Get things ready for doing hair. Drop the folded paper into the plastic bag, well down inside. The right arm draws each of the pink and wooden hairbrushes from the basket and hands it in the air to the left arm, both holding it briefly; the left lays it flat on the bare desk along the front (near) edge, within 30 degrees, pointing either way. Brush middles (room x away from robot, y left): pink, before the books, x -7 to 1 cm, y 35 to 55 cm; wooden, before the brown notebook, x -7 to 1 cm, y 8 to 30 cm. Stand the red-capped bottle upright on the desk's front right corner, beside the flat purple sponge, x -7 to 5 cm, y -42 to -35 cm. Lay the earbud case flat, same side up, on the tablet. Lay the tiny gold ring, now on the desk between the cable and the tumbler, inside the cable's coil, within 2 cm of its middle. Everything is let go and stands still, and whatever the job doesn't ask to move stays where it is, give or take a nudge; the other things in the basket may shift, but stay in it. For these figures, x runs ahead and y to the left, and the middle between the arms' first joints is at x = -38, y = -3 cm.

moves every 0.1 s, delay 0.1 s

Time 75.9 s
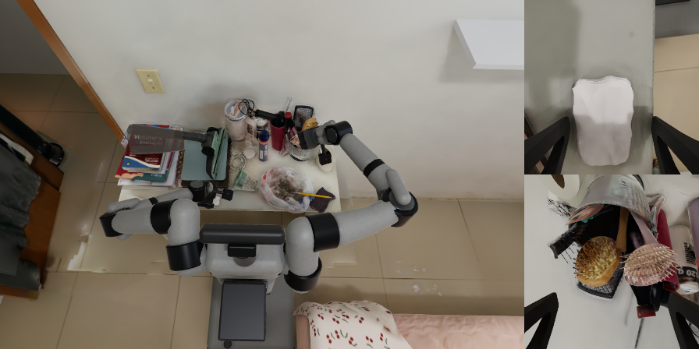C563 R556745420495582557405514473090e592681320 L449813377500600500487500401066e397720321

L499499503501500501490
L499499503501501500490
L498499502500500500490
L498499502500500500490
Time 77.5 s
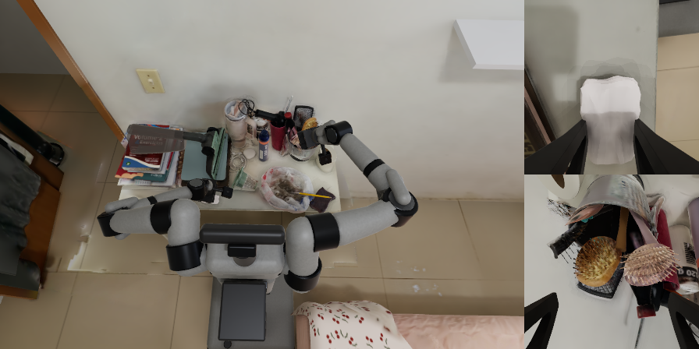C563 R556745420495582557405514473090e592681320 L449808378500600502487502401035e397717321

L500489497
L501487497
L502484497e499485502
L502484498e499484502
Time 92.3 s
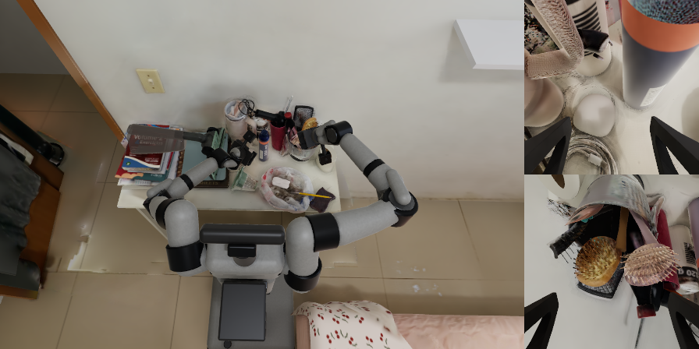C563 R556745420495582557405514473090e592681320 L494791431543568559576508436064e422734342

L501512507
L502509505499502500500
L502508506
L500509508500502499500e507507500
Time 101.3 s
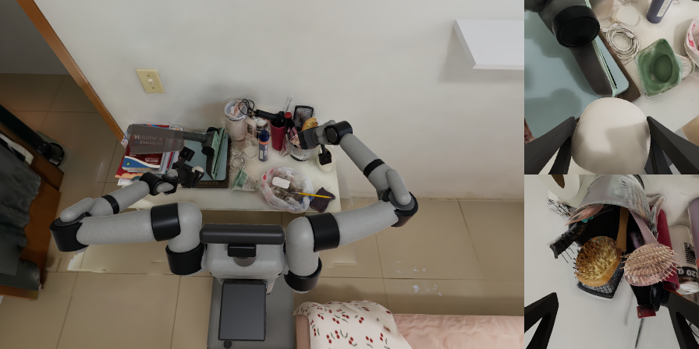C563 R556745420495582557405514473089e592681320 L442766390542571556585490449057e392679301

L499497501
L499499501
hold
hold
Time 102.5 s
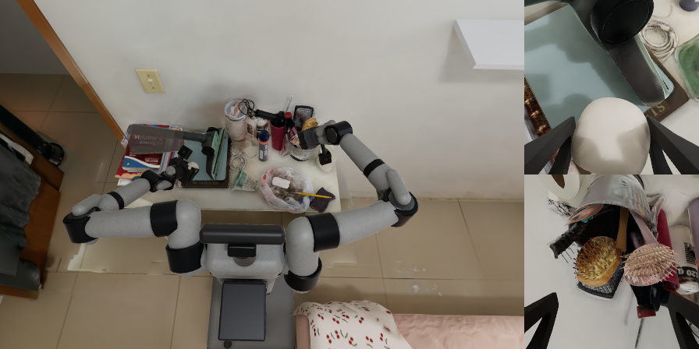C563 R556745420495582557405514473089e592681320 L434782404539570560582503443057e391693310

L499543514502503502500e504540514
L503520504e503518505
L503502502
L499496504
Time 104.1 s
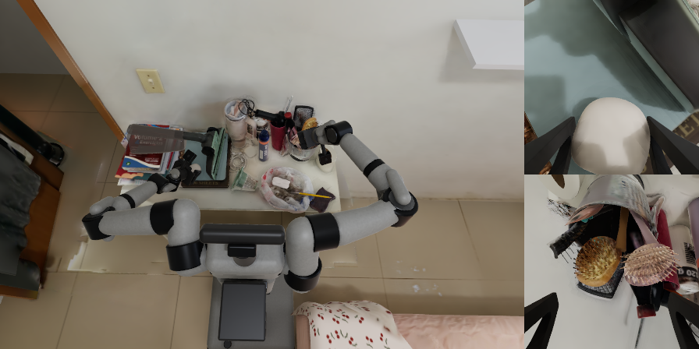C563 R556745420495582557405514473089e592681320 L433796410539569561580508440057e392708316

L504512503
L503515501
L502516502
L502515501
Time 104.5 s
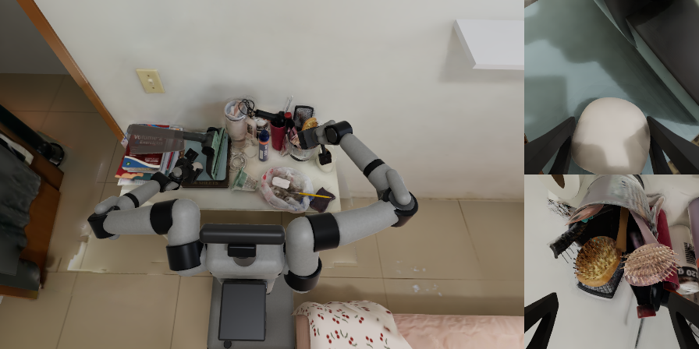C563 R556745420495582557405514473089e592681320 L434799414539568562580509440057e394712318

L504513498
L502512498
L501509498
L501507497
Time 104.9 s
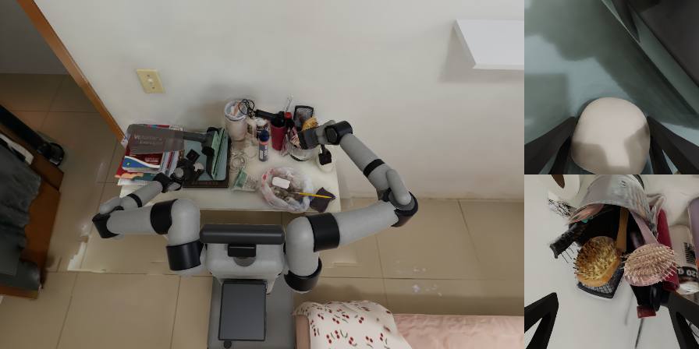C563 R556745420495582557405514473089e592681320 L435803415539568562580508440057e395716320

L501504498499500500514
L500504498499500500513
L500504497499500500509
L499504497
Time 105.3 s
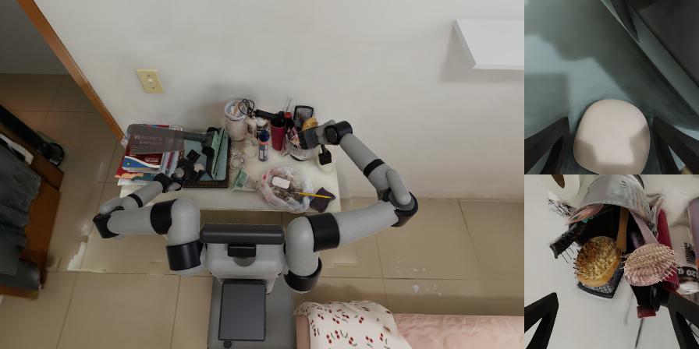C563 R556745420495582557405514473089e592681320 L435803415539568562580508440068e395716320

L500504497
L500503498
L499497497
L498490496
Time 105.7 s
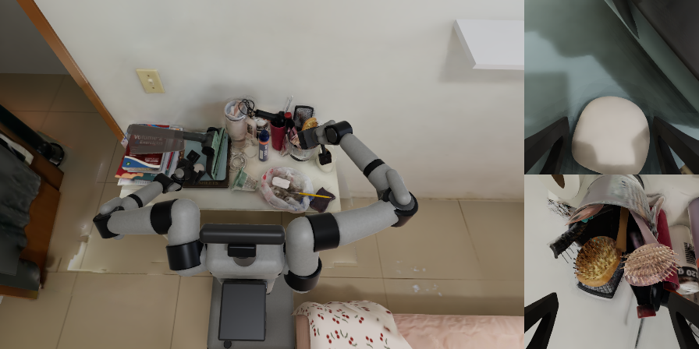C563 R556745420495582557405514473089e592681320 L435804414539568561580508440068e395716319

L497485495
L498483496
L498486497
L497488495
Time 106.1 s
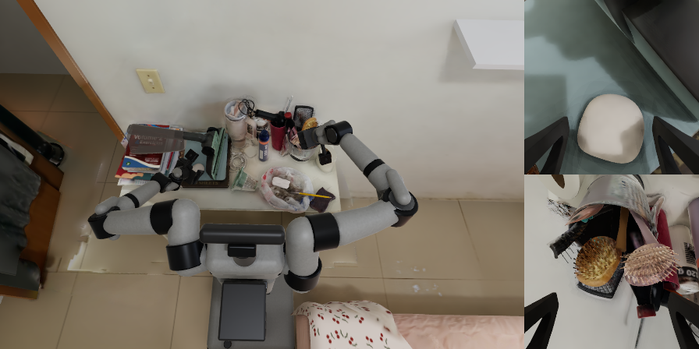C563 R556745420495582557405514473089e592681320 L434799413539569561579508440068e394712318

L498487493
L498485493
L497484494
L496484494
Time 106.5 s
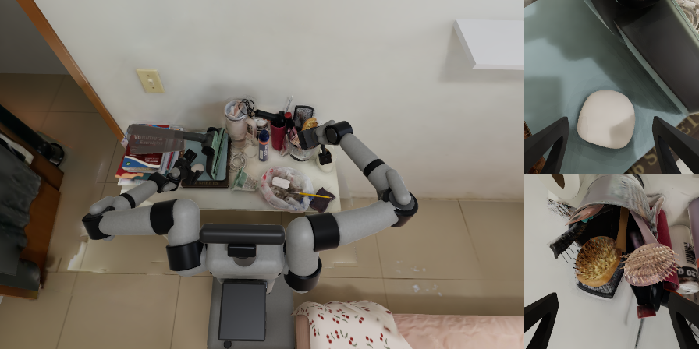C563 R556745420495582557405514473089e592681320 L434795410540569560579507439068e392707316

L497484494
L497484494
L498486495
L498492498
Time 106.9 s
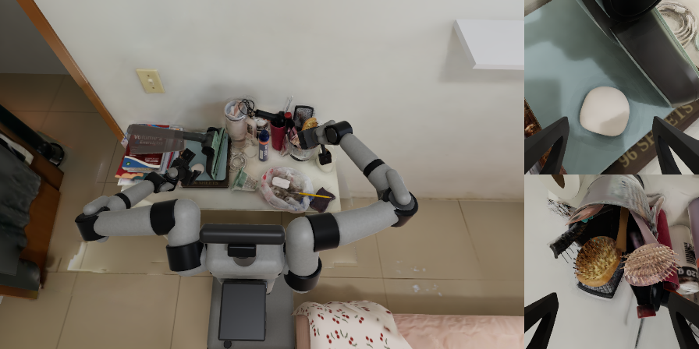C563 R556745420495582557405514473089e592681320 L433790407540569560579507439068e391702314

L499496500
L500497501
L500497501
L500497501
L500497501
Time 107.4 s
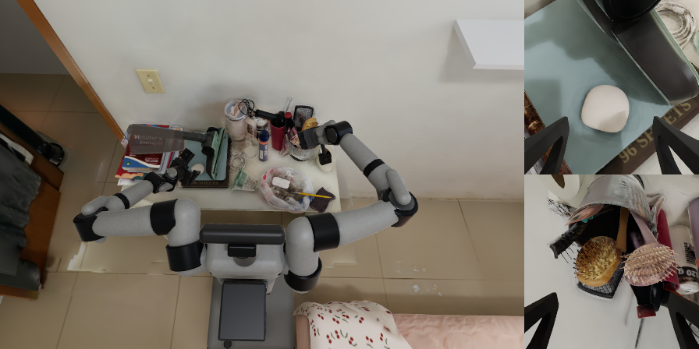C563 R556745420495582557405514473089e592681320 L432789406540569560579508439068e391701313

L500497500
hold
hold
hold
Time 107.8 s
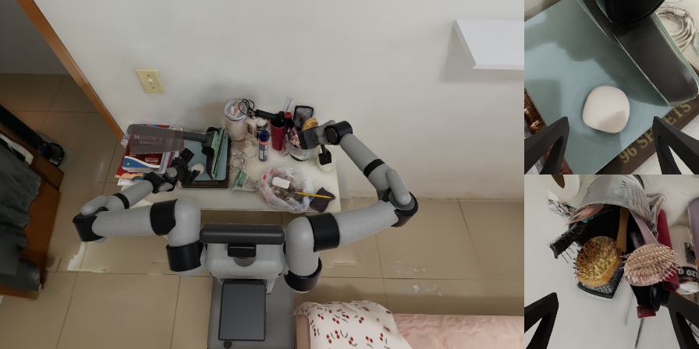C563 R556745420495582557405514473089e592681320 L432788407539569561579508440068e391700313

hold
L500498500e500499499
L501492500503501498500e499496497
L502484500507502497500e499491494
L502477498509504495500e498487491
L503471495510506495500e498483489
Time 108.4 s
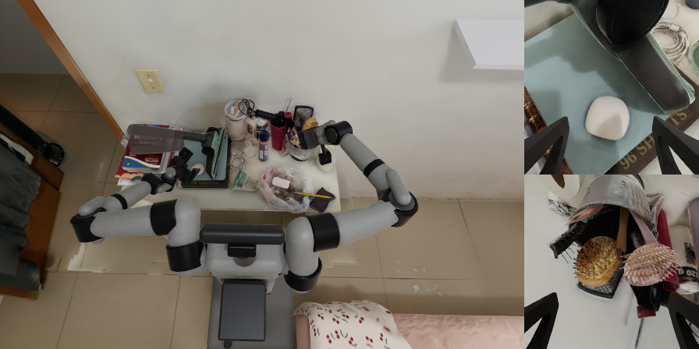C563 R556745420495582557405514473089e592681320 L433783407543563565579509439068e391698311

L503464493512508494500e499480487
L505460489514509494500e500478486
L507458485514509494500e501477486
L508455483514510494500e502477486
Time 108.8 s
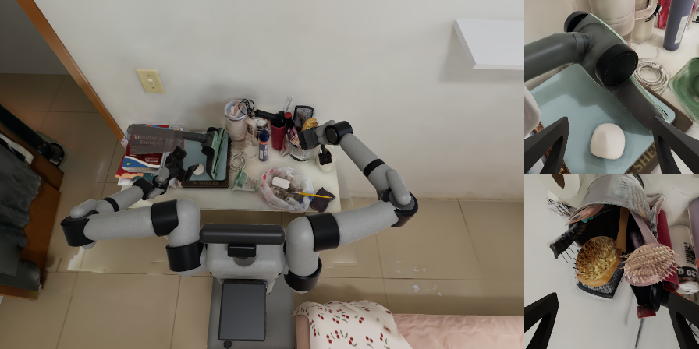C563 R556745420495582557405514473089e592681320 L435769405553547571575513435068e390691307

L508453483514510494500e503477486
L507457480513509495500e503479487
L507462480512509496500e504481489
L507469481510508497500e504484491
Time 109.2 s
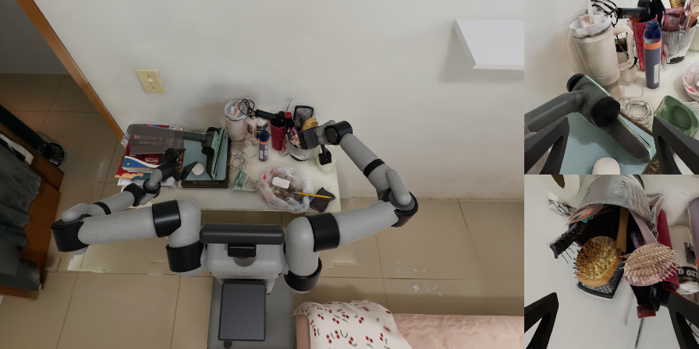C563 R556745420495582557405514473089e592681320 L438747398567523571568520430068e391682301

L505480484506506498500e503488493
L504489489503505499500e502493496
L502497495501503501500e501497499
L502501497
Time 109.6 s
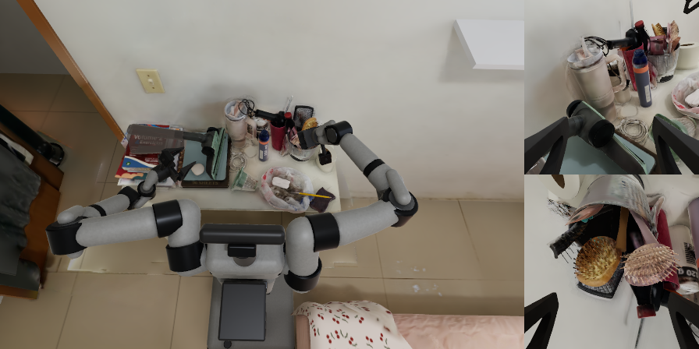C563 R556745420495582557405514473089e592681320 L440739393571515568565524427068e392677298

L502502498
L502503498
L502503499
L502503499
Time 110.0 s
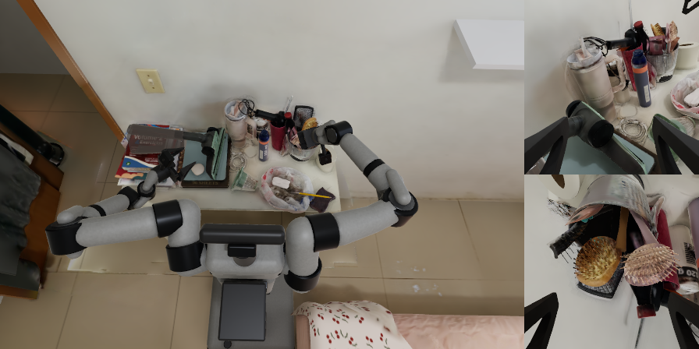C563 R556745420495582557405514473089e592681320 L440739392572515568564524427068e392677298

hold
hold
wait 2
R490508502
R479515505
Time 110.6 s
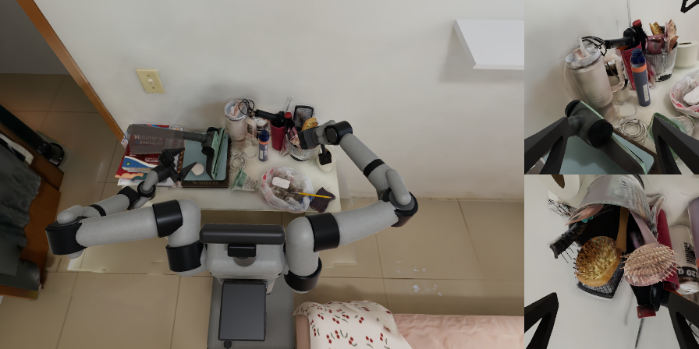C563 R556745420496582557405514473089e591681320 L440739392572515568563525427068e392677298

R470521507
R469527506
R479527509
R488525513
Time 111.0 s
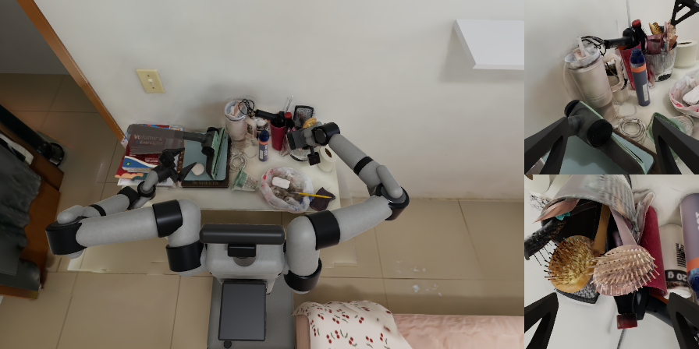C563 R546752424495582557405514472089e589686326 L440739392572516567563525427068e392677298

R497522513
R498519511
R497512509
R497508507
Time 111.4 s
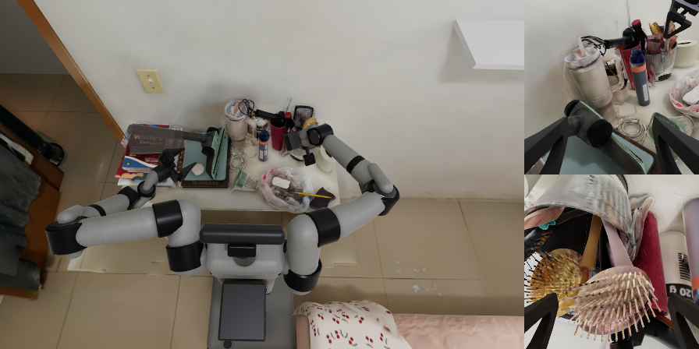C563 R545760428496582557405515472089e587691331 L440739392572516567563525427068e392677298

R498505504
R499502502
R500500502501500500460
R500500502501500500460
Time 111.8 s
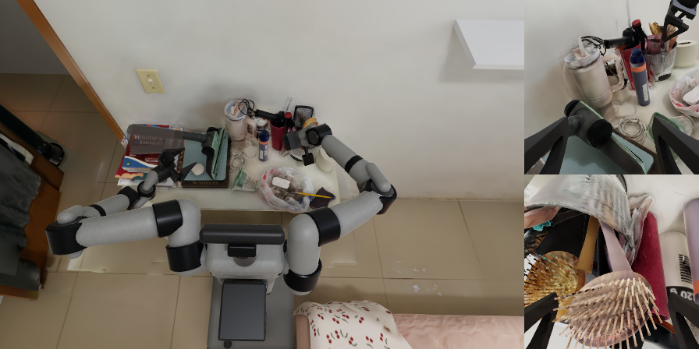C563 R544762429496582557405514472082e586693332 L440739392572516567563525427068e392677298

R500500501500500501460
R500501501500500501460
R500501501500500500460
R500501500500500500460
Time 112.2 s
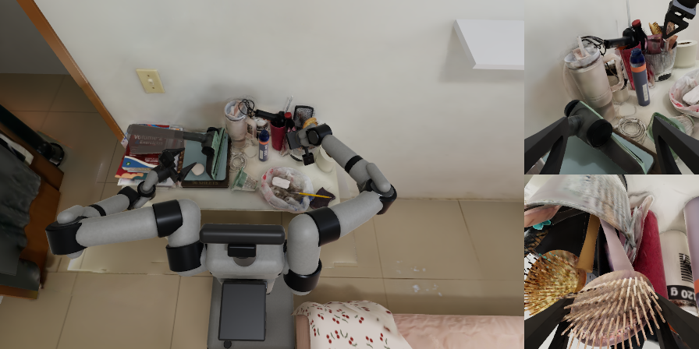C563 R544762429496582557405514472062e586693332 L440739392572516567563525427068e392677298

R495487499
R491473497
R485454496
R480441496
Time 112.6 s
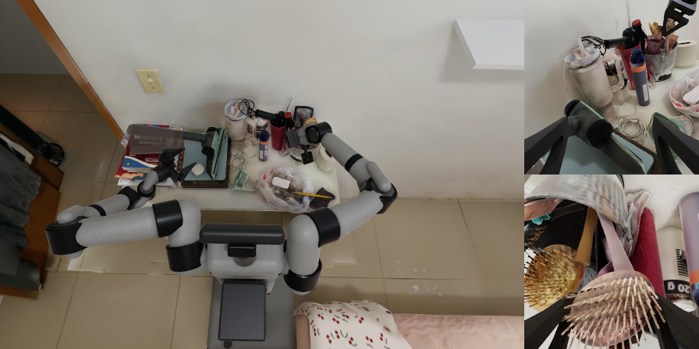C563 R542757428495583556405513473062e586690332 L440739392572516567563525427068e392677298

R481438496
R482440495
R480442493
R479441494
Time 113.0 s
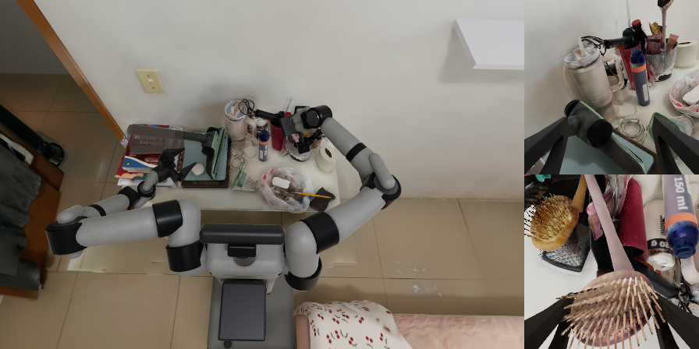C563 R536737427495582556405513473062e584681332 L440739392572516567563525427068e392677298

R477448492499503501490
R473455488497507504490
R470474483495510506490
R472491484494513508490
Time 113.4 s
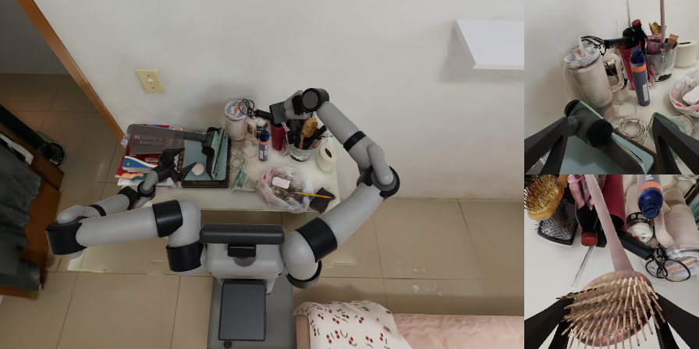C563 R524715423495584554402507479062e578670331 L440739392572516567563525427068e392677298

R474500483493514508490
R473502482492514508490
R470500481493513509490
R470500482493513509490
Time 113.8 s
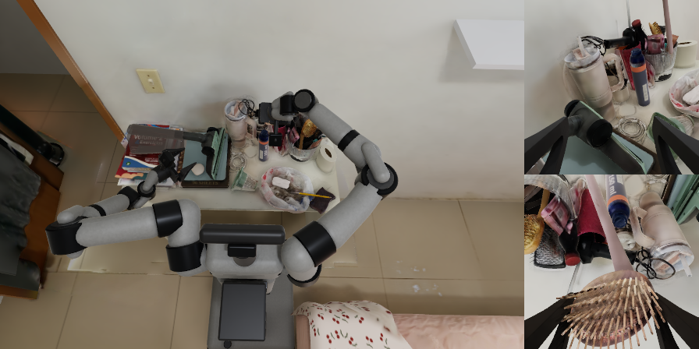C563 R514715417494589546400492502062e575667331 L440739392572516567563525427068e392677298

R473504483492513508490
R472505484492513508490
R471506485492513509490
R470506485493513509490
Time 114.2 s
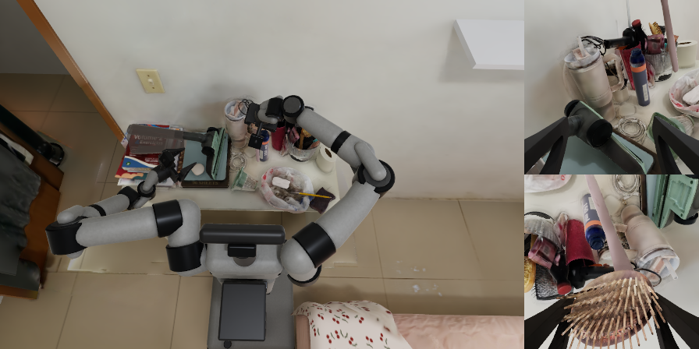C563 R504717412491592539404481521062e574666331 L440739392572516567563525427068e392677298

R472507487492513508490
R471508487492513508490
R471509489492513509490
R470511488492512509490
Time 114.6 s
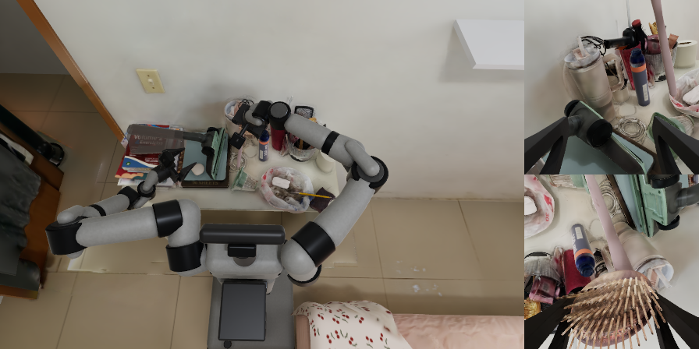C563 R492719409485594531416471546062e570667335 L440739392572516567563525427068e392677298

R470512490492513509490
R470513490491513510490
R469513490491513510490
R469512491492513510490
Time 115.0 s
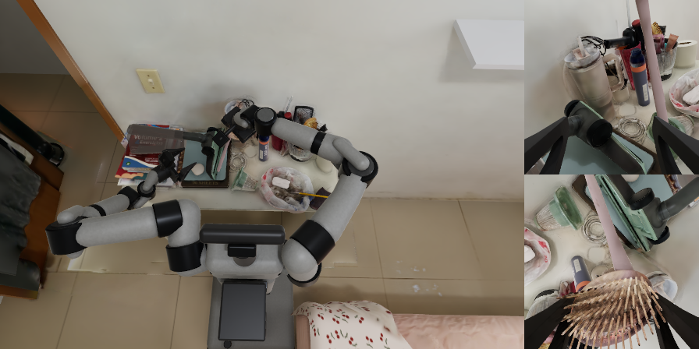C563 R481724406478594524433467566062e565670340 L440739392572516567563525427068e392677298

R471510492493511509490
R475508492494509508490
R480507494495508506490
R488504496497504503490
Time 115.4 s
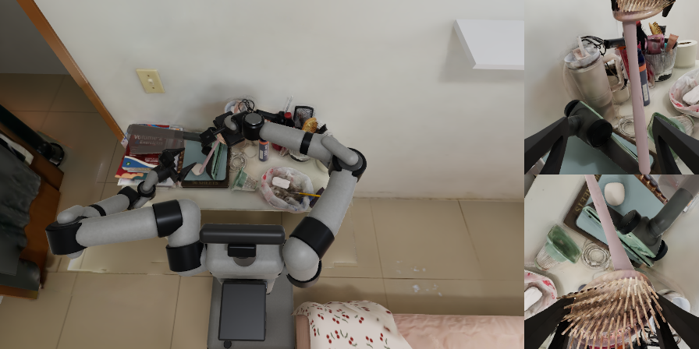C563 R472728404471593520449467579062e561674345 L440739392572516567563525427068e392677298

R489502496497503503490
R490501498497504504490
R490503498498504504490
R492503498498503503490
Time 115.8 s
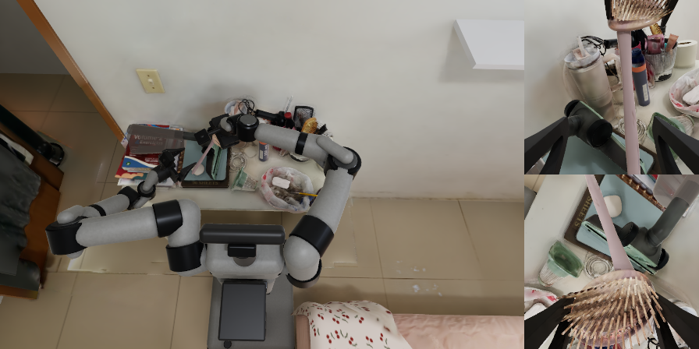C563 R467729403468593519455468583062e559676347 L440739392572516567563525427068e392677298

R493502498498503502490
R493501499498503502490
R493501499498502502490
R494501499499502503490
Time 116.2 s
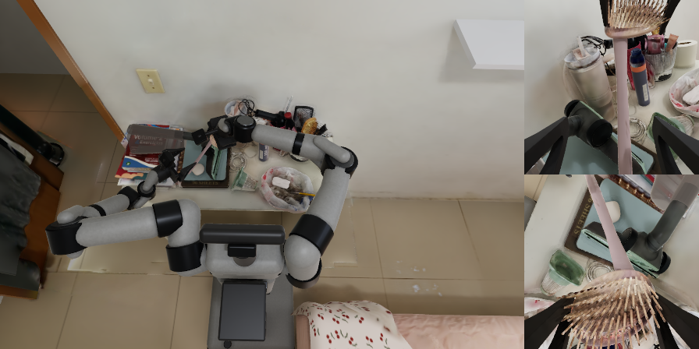C563 R465730403466592518459469586062e557677348 L440739392572516567563525427068e392677298

R495501499499502502490
R497500499
R497499497
hold
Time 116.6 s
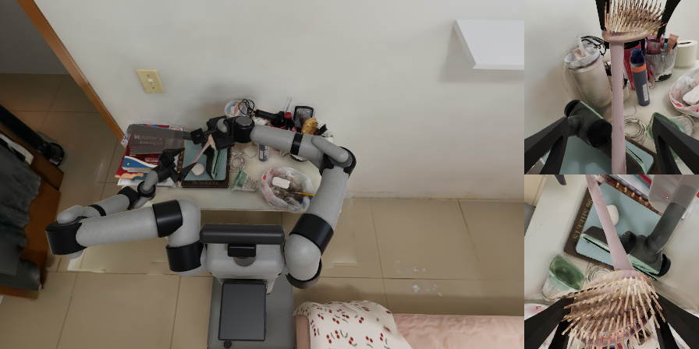C563 R464731403465592518462469587062e556679349 L440739392572516567563525427068e392677298

hold
hold
hold
hold
L504500502500500499474
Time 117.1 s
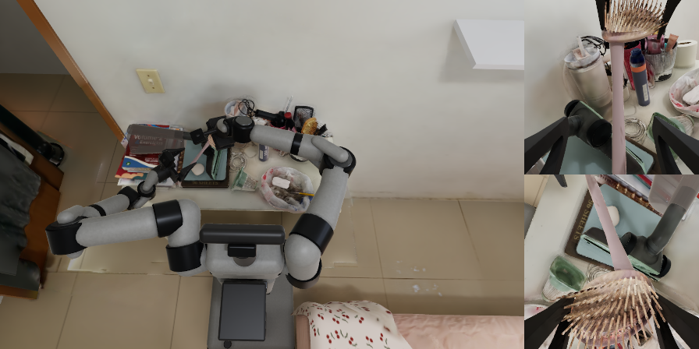C563 R463731403464592517462469587062e556679349 L440739392572516567563525427068e392677298

L508500504501500498474
L511499506501500498486
L511500506
L507499504
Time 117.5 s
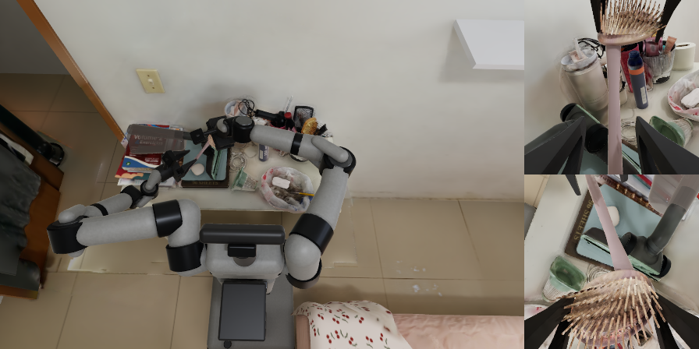C563 R463731403464592517462469587062e556679349 L443740393573515567563524426041e392679299

L506498504
L506499505501499499500
L507498506
L506499505
